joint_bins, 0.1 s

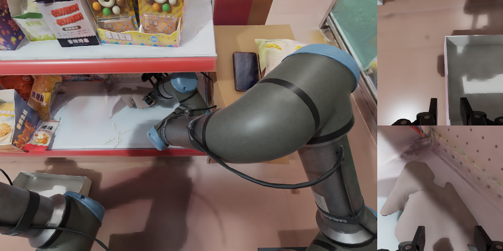R joints -48 -132 -99 3 94 -9, 657 135 222, 47 49 -73, 77 -63 7, 60. L joints -14 -120 -130 -18 80 81, 290 703 88, 21 -2 -98, -10 -100 0, 30. Camera 68 -21 945, 51 0 -86, -2 -100 -1

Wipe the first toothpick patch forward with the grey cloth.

128 128 128 129 128 128 172 128 126 128 130 128 128 88
